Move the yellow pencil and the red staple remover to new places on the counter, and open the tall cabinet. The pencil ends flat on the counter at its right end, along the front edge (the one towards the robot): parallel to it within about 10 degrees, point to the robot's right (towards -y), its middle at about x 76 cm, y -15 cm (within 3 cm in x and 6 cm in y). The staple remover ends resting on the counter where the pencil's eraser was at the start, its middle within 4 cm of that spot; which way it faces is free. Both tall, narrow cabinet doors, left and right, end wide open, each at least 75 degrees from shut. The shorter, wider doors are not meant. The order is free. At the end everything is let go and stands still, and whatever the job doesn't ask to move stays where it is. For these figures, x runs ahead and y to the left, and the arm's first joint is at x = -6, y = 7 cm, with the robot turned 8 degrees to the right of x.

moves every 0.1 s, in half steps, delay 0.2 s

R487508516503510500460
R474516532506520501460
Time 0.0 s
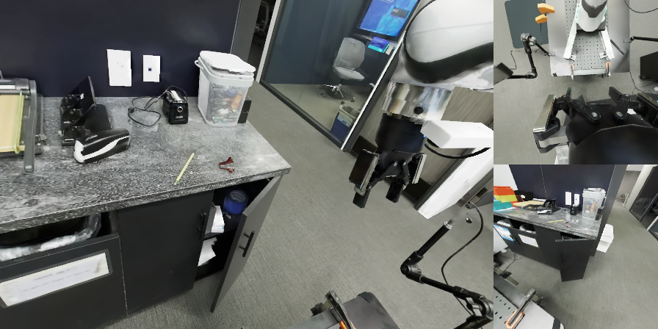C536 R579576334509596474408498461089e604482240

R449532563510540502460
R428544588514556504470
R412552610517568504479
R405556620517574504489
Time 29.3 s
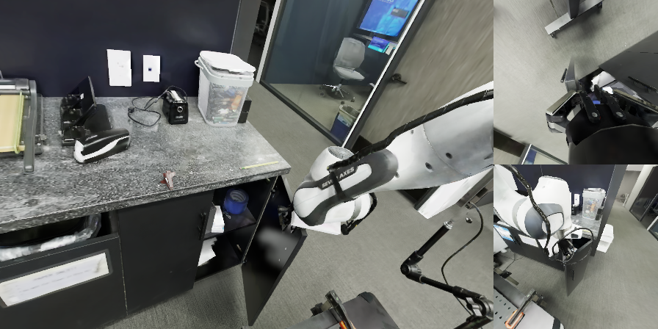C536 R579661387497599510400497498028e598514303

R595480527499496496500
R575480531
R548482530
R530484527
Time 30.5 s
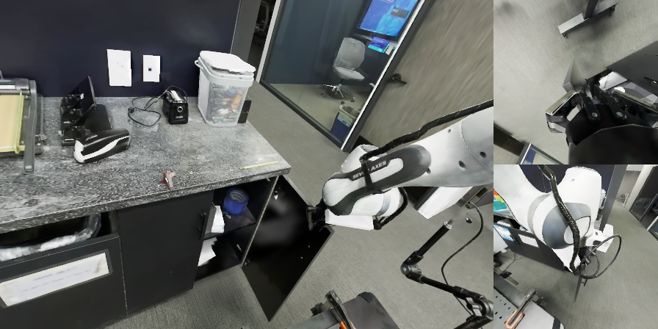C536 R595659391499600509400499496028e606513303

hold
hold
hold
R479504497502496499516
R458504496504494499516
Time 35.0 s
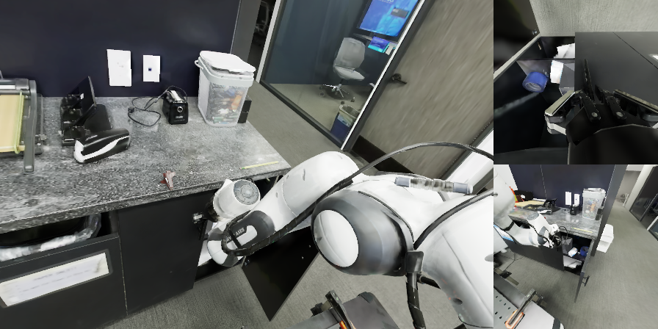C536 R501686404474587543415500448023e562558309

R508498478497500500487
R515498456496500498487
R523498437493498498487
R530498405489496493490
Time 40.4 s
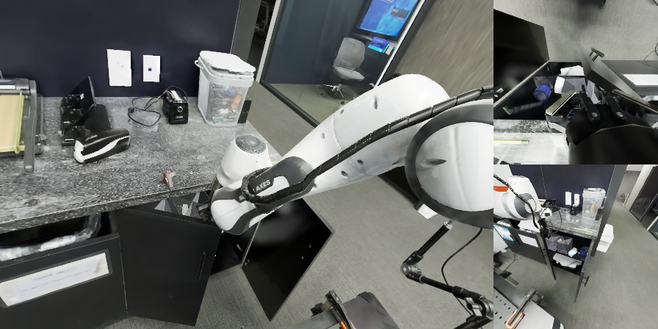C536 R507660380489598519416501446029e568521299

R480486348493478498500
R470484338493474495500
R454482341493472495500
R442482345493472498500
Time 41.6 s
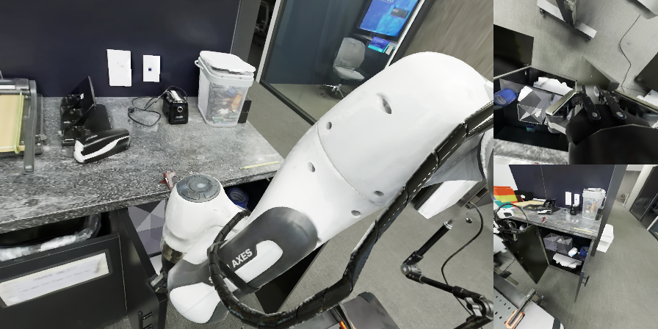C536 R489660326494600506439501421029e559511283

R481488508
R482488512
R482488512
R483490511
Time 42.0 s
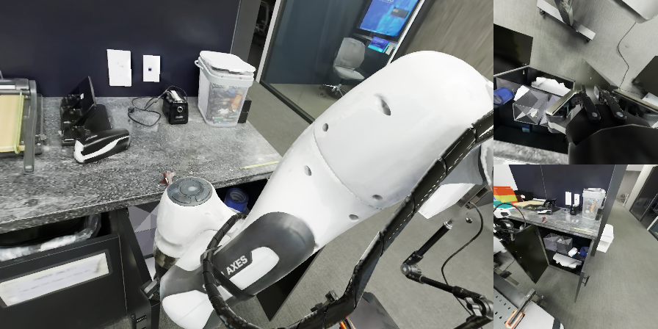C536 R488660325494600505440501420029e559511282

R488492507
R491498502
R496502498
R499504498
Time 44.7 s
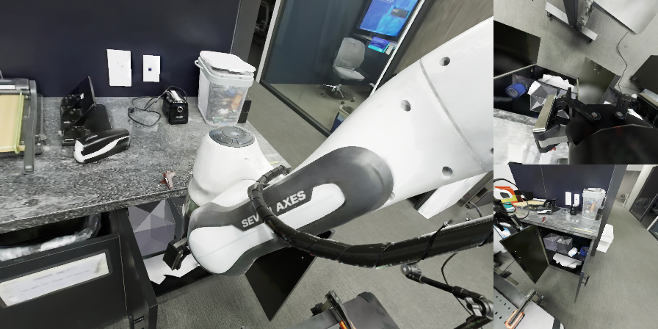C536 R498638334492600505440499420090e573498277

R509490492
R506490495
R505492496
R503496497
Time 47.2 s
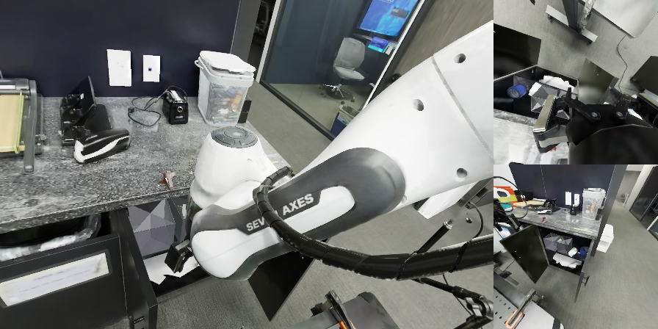C536 R499637333493600505440500420090e574497275

hold
hold
hold
hold
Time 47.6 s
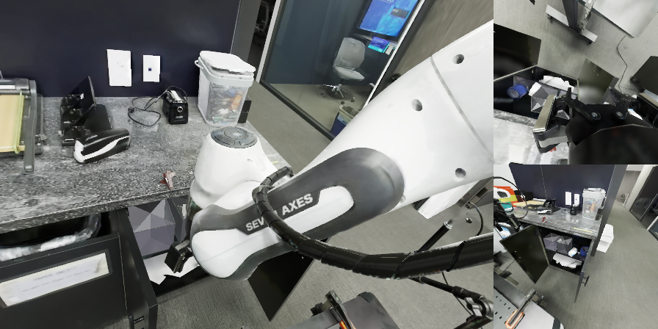C536 R499637333493600505440500420090e574497276

done
